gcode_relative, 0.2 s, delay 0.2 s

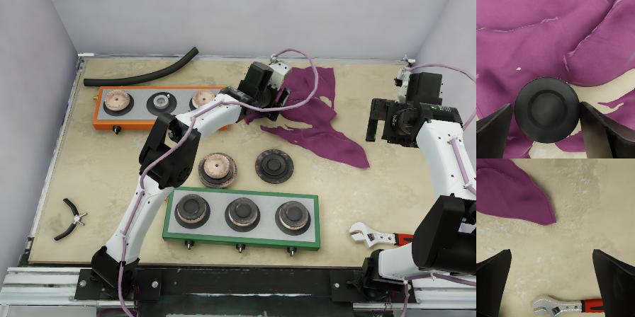R 337 -355 163, 54 -8 -84, -15 -99 0, 87. L 526 -72 52, 62 -47 -62, -61 -80 0, 69. Camera -175 32 962, 49 -1 -87, 1 -100 1

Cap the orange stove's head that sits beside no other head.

T1 G91 G1 X0.0 Y0.0 Z0.0 A0.0 B0.0 C0.0 S87.9
T2 G91 G1 X0.0 Y0.0 Z0.0 A0.0 B0.0 C0.0 S56.7
